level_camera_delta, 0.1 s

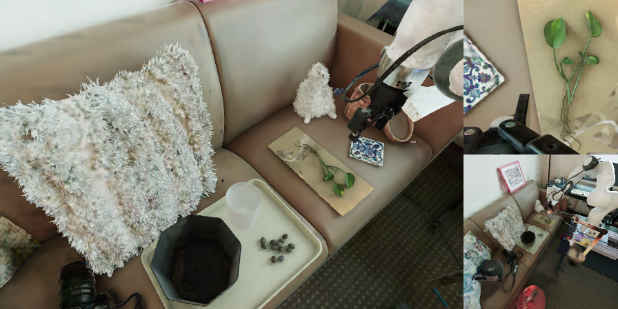R 354 489 460, 1 100 -2, -88 0 -47, 88. Camera 697, 1 78 62, 100 -2 0

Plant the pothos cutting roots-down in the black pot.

R498499506502502501500
